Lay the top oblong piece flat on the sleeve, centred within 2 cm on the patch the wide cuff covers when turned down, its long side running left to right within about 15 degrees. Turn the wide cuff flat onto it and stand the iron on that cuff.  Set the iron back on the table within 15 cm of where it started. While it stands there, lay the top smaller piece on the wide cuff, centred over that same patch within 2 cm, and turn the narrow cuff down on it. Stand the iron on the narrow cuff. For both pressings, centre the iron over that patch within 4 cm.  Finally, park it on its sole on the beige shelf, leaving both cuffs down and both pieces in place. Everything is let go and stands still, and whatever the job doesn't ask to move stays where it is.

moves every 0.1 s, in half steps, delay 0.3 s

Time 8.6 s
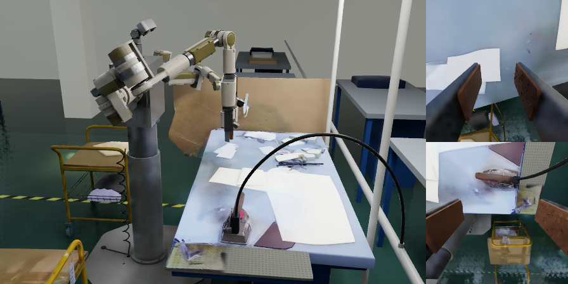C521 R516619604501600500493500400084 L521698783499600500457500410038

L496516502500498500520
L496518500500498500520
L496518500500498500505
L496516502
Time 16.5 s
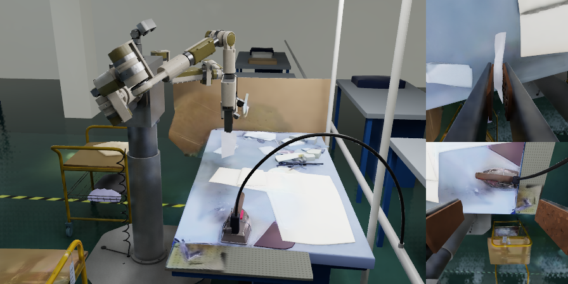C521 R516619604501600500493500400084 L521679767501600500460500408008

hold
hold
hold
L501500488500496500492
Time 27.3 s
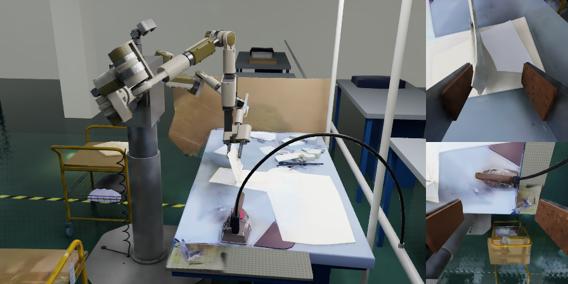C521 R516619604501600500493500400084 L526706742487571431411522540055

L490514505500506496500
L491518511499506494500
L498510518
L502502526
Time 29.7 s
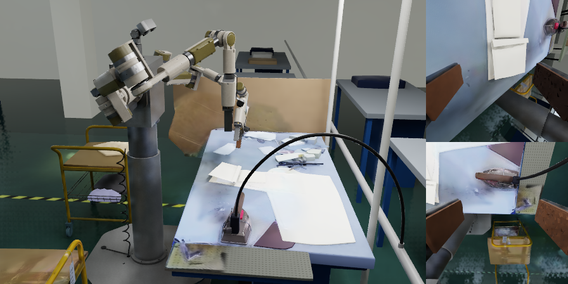C521 R516619604501600500493500400084 L532694763487571431483430431083

L568544538525486506500
L591556554535482509500
L611560568545474510500
L620554575551468507500
L624544583551462505500
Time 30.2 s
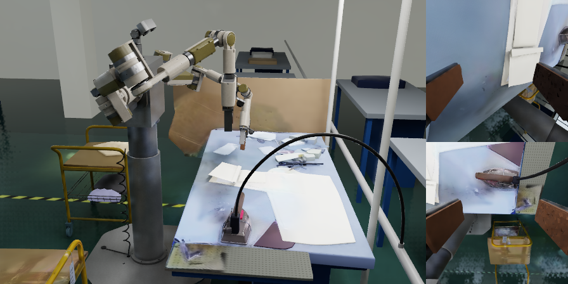C521 R516619604501600500493500400084 L544704772489582444494443418083

L618528581550458501500
L604512577548460499500
L582500561540464498500
L560496543530472495500
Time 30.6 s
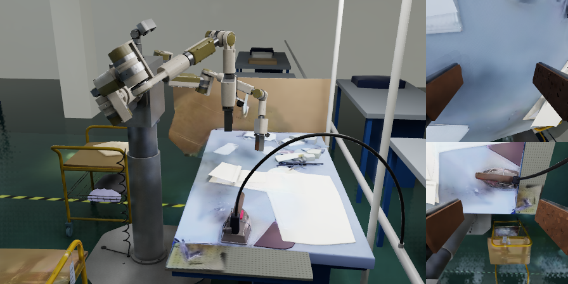C521 R516619604501600500493500400084 L566713788495596473519474405083

L534494523516484497500
L511498507504494500500
hold
hold
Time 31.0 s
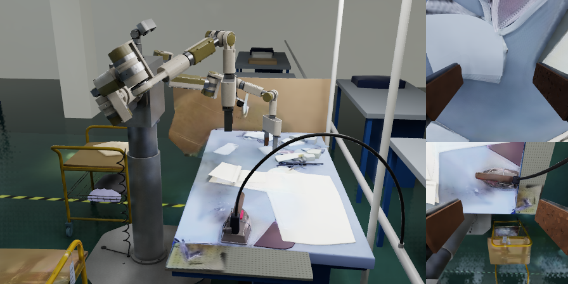C521 R516619604501600500493500400084 L582713801500600499542499409083

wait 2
R500502500
R504508500500508500500
R508518499500516500500
R512526497500522500500
R514534497502528502500
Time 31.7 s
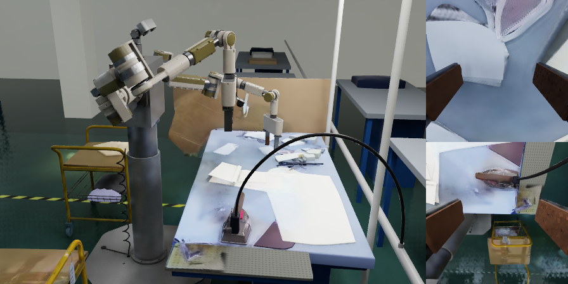C521 R516619604501600500492500400084 L583713802500600500543500410083

R514542497502532502500
R516548497500536500500
R518554494500542502500
R518560494500544502500
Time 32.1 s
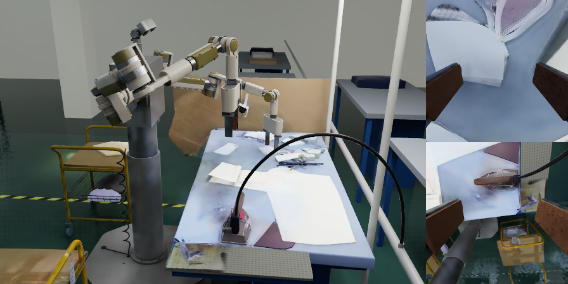C521 R519626603501600501470501405084 L583713802500600500543500410083

R516564495500546502500
R513566493500550502500
R512570495500550502500
R512570495500550502500
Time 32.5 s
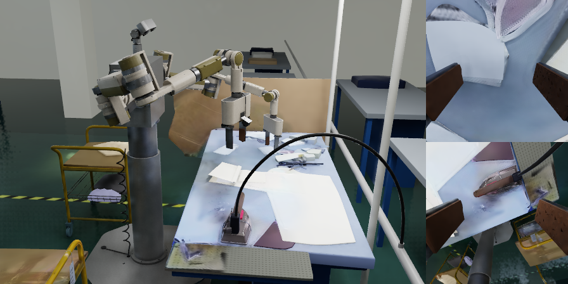C521 R523638602501600500439501421084 L583713802500600500543500410083

R509570493500550502500
R505572493500548502500
R503570494500548502500
R501566494500546502500
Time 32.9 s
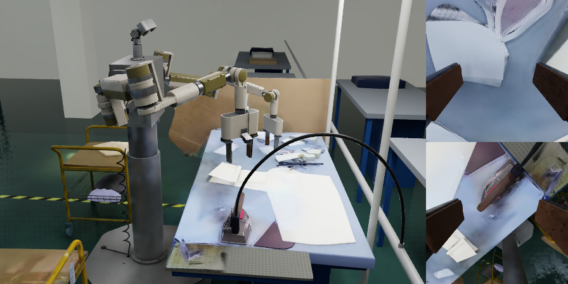C521 R526651601501600500415501447084 L583713802500600500543500410083

R499564494498542502500
R497560494498540500500
R496554496500536500500
R494548497500532502500
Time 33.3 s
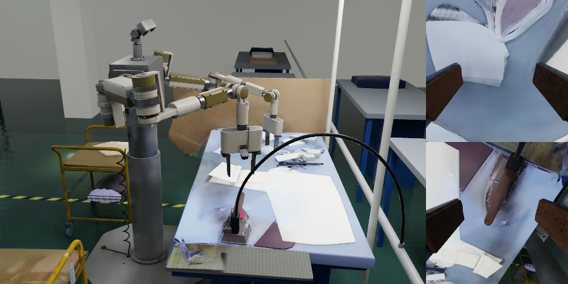C521 R528667600501600500401500485084 L583713802500600500543500410083

R496540498500526502500
R496532498500520500500
R496524498500516500500
R496514498500508500500
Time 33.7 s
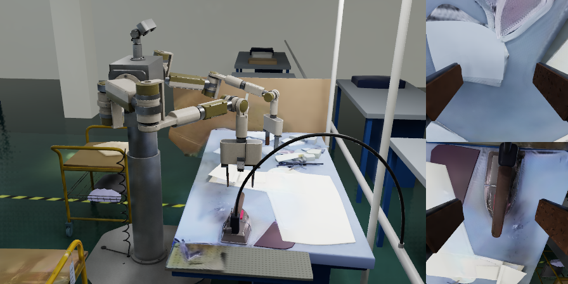C521 R527677600500600500400500510084 L583713802500600500543500410083

R498504498
R500502500
hold
hold
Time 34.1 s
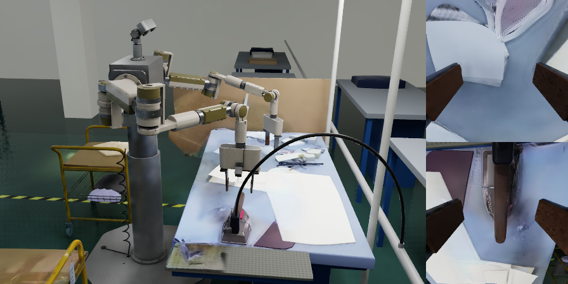C521 R527680599501600500401501517084 L583713802500600500543500410083

hold
R500544496
R493626489500502500500
R483642488
R481576494
R490518499
hold
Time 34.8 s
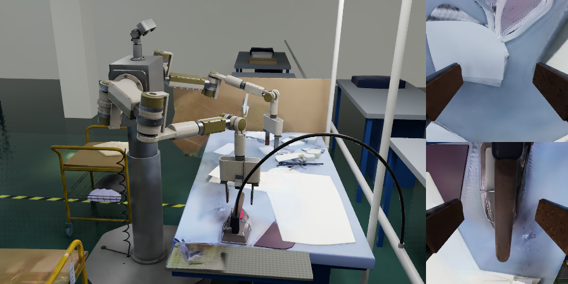C521 R526700598501600500402501518084 L583713802500600500543500410083

hold
hold
R500500500500500500460
R500500500500500500460
R500500500500500500460
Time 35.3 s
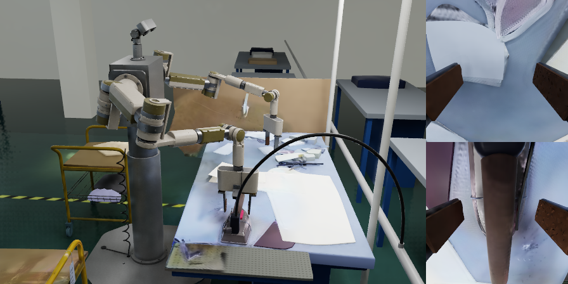C521 R525702598501600500402501518084 L583713802500600500543500410083

R500500500500500500460
R500500500500500500468
R500500500500500500471
R500500500500500500471
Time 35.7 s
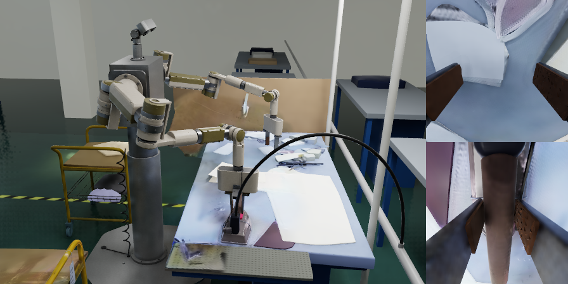C521 R525702598501600500402501518031 L583713802500600500543500410083

R500500500500500500471
R500464500
R500430500
R503412528
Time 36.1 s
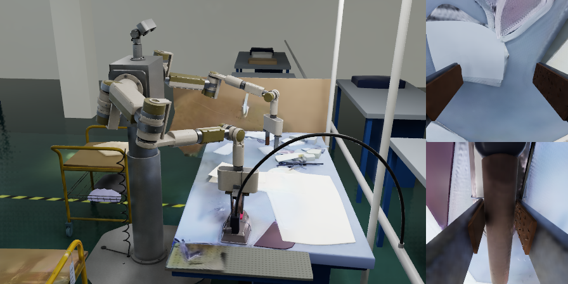C521 R525702598501600500402501518030 L583713802500600500543500410083

R503406552
R502404562
R502404564
R504404562
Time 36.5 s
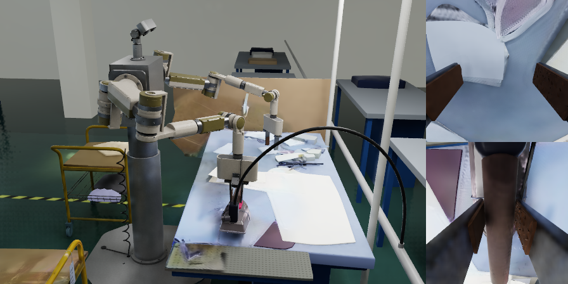C521 R524688600500600500402500519030 L583713802500600500543500410083

R502404564
R503444536
R505484510
hold
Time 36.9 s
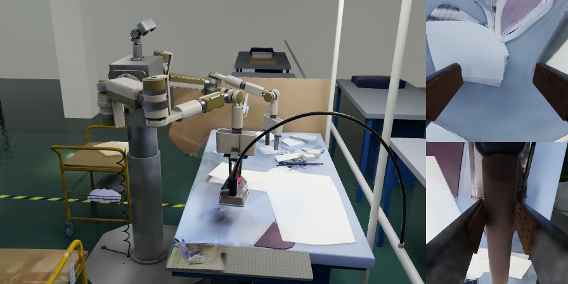C521 R523668614499600500402499519030 L583713802500600500543500410083

hold
hold
R505500506
R512508521500500502490
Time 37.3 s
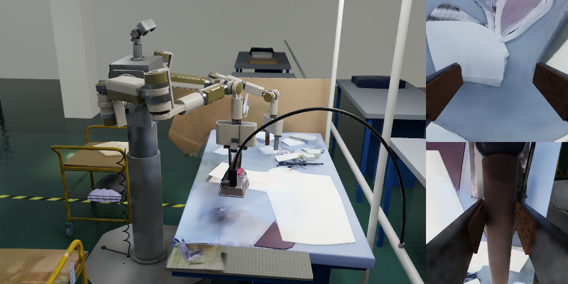C521 R523664618500600500402500518030 L583713802500600500543500410083

R524516544
R530526567498500504490
R535534589
R533542615501498506490
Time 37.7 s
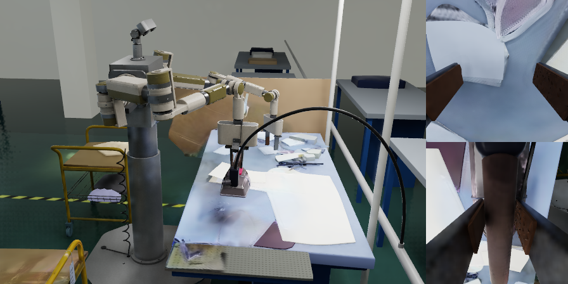C521 R526665622499600500402499518030 L583713802500600500543500410083

R529548632501498506490
R518554647501498506490
R505558662501498508490
R492558672501498508490
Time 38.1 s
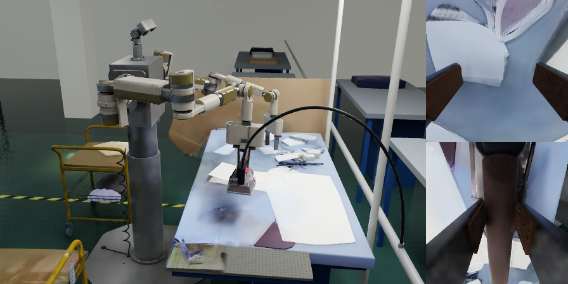C521 R533673641496600499402496519030 L583713802500600500543500410083

R478556671503498506490
R462552672503496506490
R453546657503498506490
R442538648503498506490
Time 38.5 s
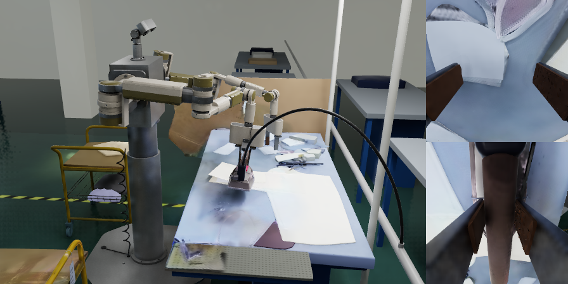C521 R534686679491600500402491519030 L583713802500600500543500410083

R444530626503500506490
R446522608
R459514576500498504490
R474508543
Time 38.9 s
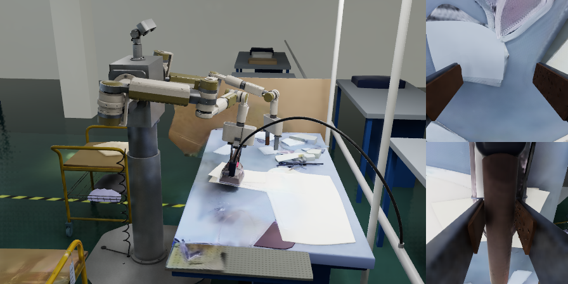C521 R525694707488599502403488519030 L583713802500600500543500410083

R489502515
R496500504
hold
hold
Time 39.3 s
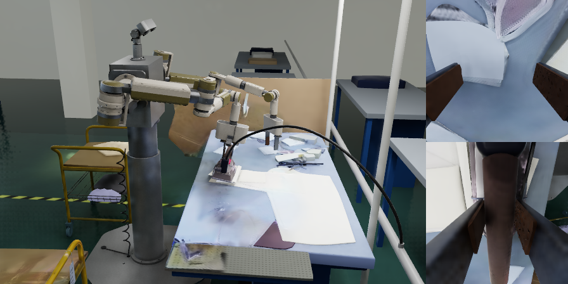C521 R518696720486599502403485518030 L583713802500600500543500410083

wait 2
R500502500
R500504500
R500506500
R500506500
R500504500
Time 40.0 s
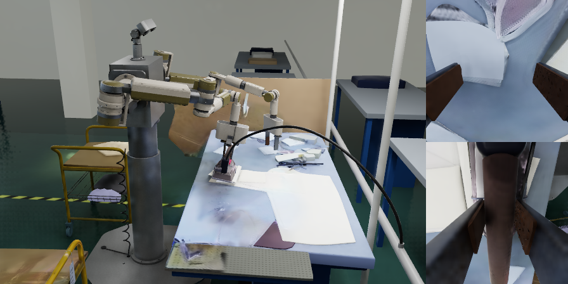C521 R518697720486599502403486518030 L583713802500600500543500410083

R500504500
R500506500
R500506500
R500506500
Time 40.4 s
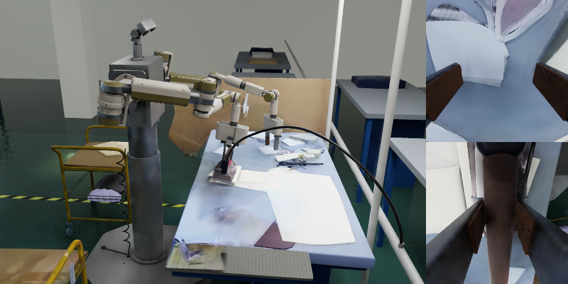C521 R518697720486599502403486518030 L583713802500600500543500410083

R498506500
R498504500
R500504500
R500506500
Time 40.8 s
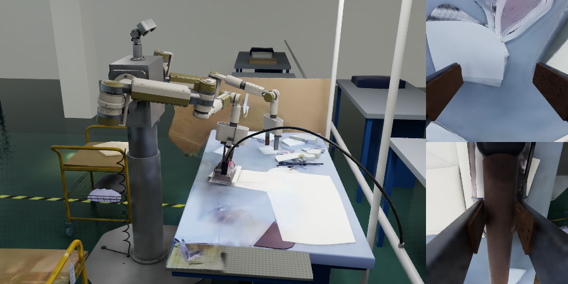C521 R518699720486599502403486518030 L583713802500600500543500410083

R500506500
R500506500
R500504500
R498504500
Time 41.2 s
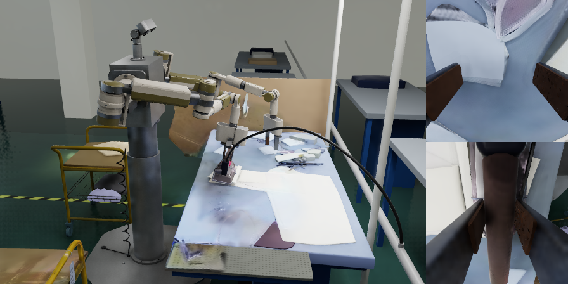C521 R518699720486599502403486518030 L583713802500600500543500410083

R498506500
R500506500
R500500500
hold
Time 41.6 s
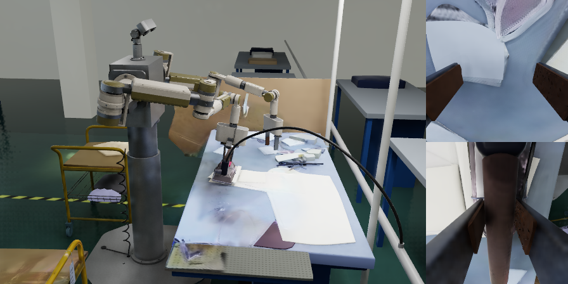C521 R518699720486599502403486518030 L583713802500600500543500410083

hold
hold
R500502500500500500532
R500502500500500500532
R500502500500500500521
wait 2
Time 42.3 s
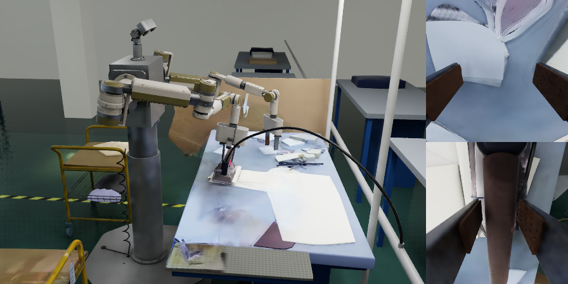C521 R518700720486599502403486518050 L583713802500600500543500410083

hold
hold
hold
hold
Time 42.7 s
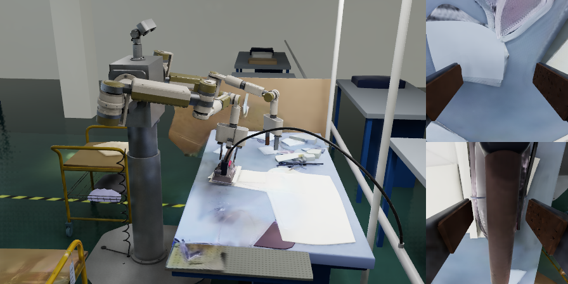C521 R518700720486599502403486518061 L583713802500600500543500410083

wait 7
R500500500500500500460
R500500500500500500460
R500500500500500500460
R500500500500500500471
R500500500500500500471
R500500500500500500471
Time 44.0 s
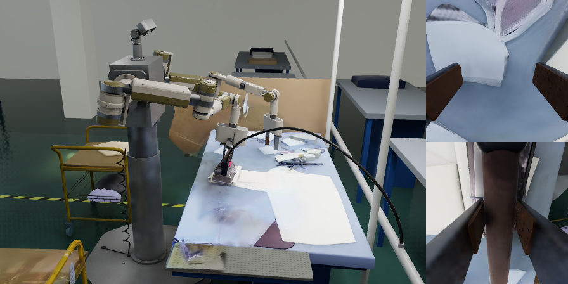C521 R518700721486599502403486518030 L583713802500600500543500410083

R500464500
R500430500
R505412471
R505406445
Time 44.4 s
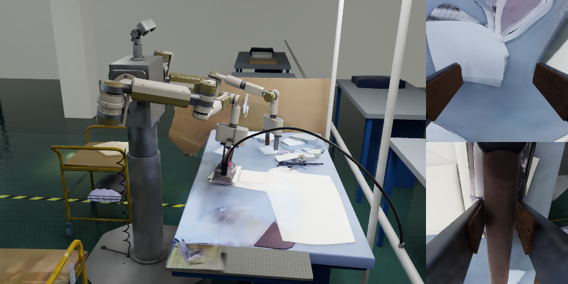C521 R517698720485599502403485518030 L583713802500600500543500410083

R506406435
R510406433
R508444461
R507484491
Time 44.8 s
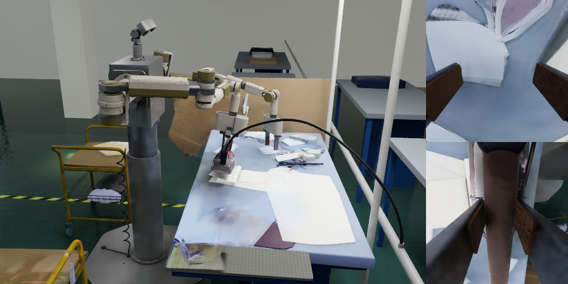C521 R517681714485599502403485517030 L583713802500600500543500410083

hold
hold
hold
R505502491
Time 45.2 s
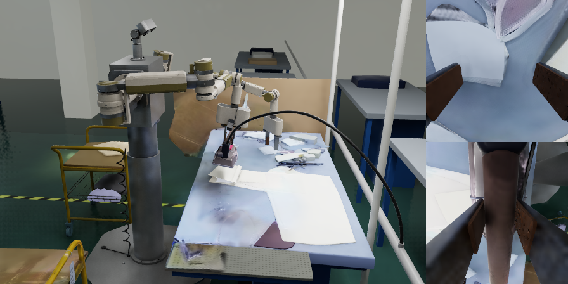C521 R518672707486599502403486518030 L583713802500600500543500410083

R517510466502502498490
R532522431
R543532398502500496490
R544542371501502494490
R540550350501502494490
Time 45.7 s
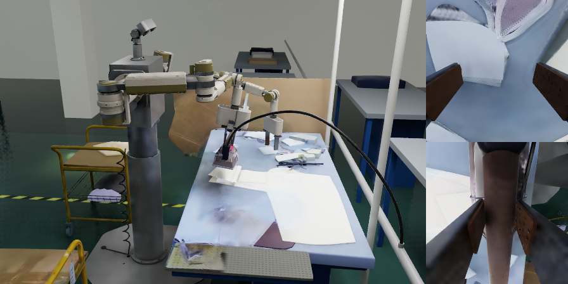C521 R520673702486599503403486518030 L583713802500600500543500410083

R528556333501502492490
R513558320499504492490
R499558317497504494490
R481554325497502494490
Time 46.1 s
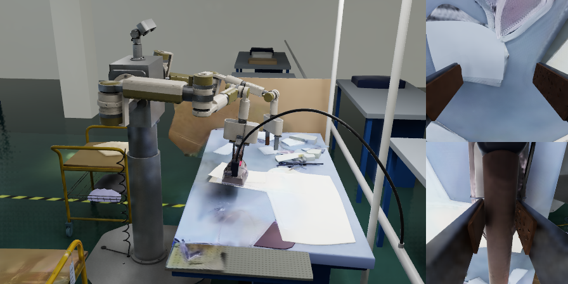C521 R529683674492600504402491518030 L583713802500600500543500410083

R471546340495502494490
R465538359496502496490
R463530385496500496490
R468520415
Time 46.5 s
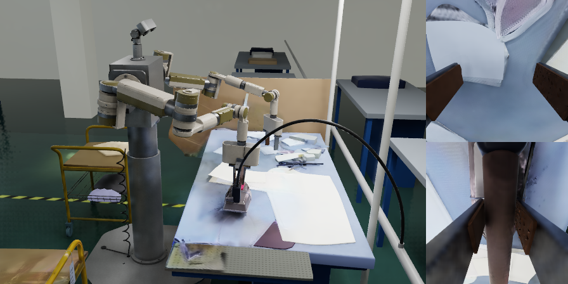C521 R526695633498600502402497518030 L583713802500600500543500410083

R479510452498502498490
R492504483
hold
hold
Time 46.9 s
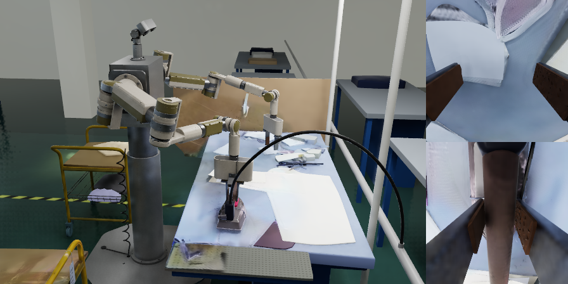C521 R520700616499600500402499518030 L583713802500600500543500410083

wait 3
R502502500
R500504500
hold
R500504500
R500504498
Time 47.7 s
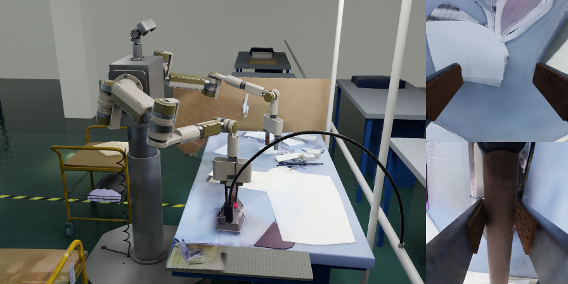C521 R520700615500600500402500519030 L583713802500600500543500410083

hold
R500502500
R500504502
R500504500
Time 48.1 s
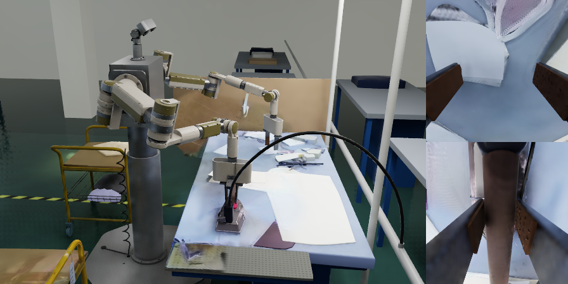C521 R520701615500600500402500519030 L583713802500600500543500410083

R500504500
R500504500
R500504500
R500504500
R500500500
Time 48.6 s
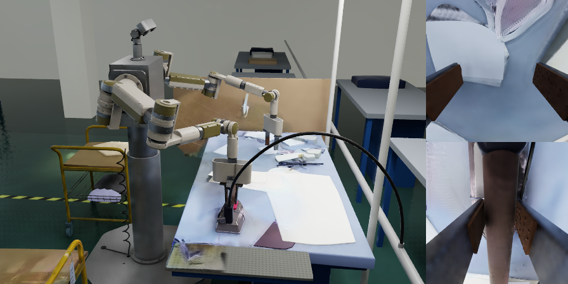C521 R520701615500600500402500519030 L583713802500600500543500410083

hold
hold
hold
R500500500500500500514
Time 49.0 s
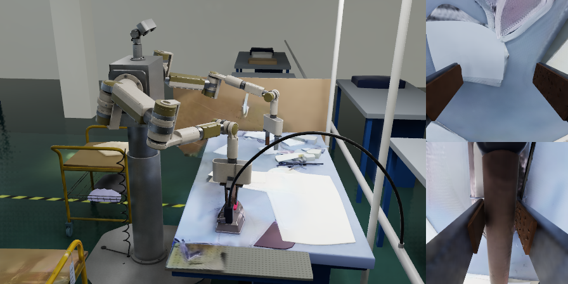C521 R520702615500600500402500519030 L583713802500600500543500410083

R500498500500500500513
R502498500500500500540
R500500500500500500540
R498500500500500500520
hold
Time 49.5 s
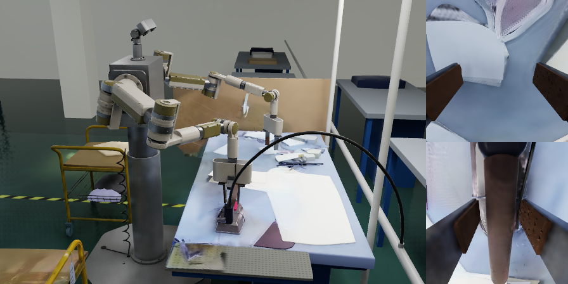C521 R520701615500600500402501519054 L583713802500600500543500410083

hold
hold
hold
hold
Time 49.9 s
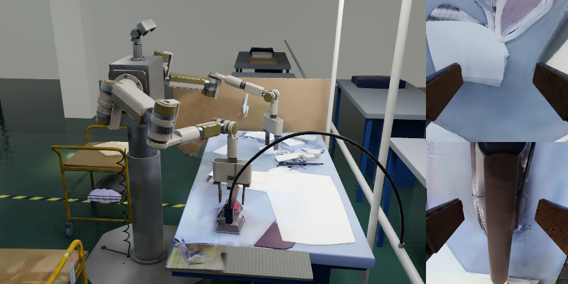C521 R520701615500600500402501518084 L583713802500600500543500410083

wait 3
L502514496
L503544490
L503548488
L497526494
L498506498
hold
hold
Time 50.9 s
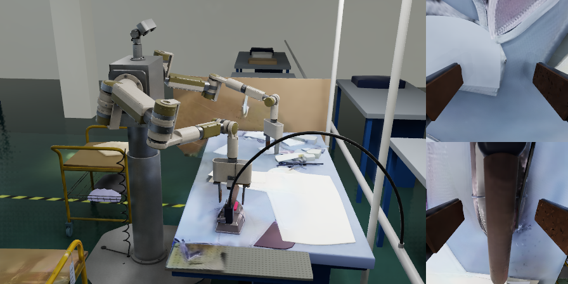C521 R520701615500600500402501518084 L583720800500600500544500410083

hold
L500502500502502500460
L500504502502502500460
L500504500500502500465
L500504500500502500480
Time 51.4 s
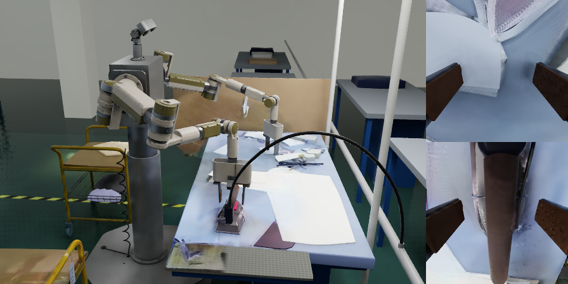C521 R520701615500600500402501518084 L583720800500600500543500410072

L500504500500500500493
L500504500
L500506500
L500506500
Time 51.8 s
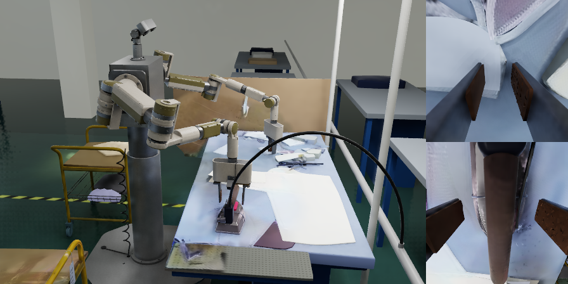C521 R520701615500600500402501518084 L584720800500600500542500409029

L500504500
hold
L500502500
L500504500
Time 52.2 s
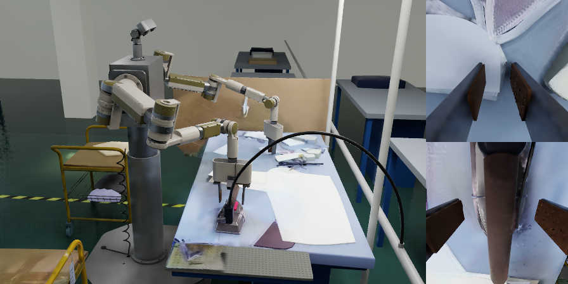C521 R520701615500600500402501518084 L584721800500600500543500410028

L500506500
L500506500
L500500500
hold
hold
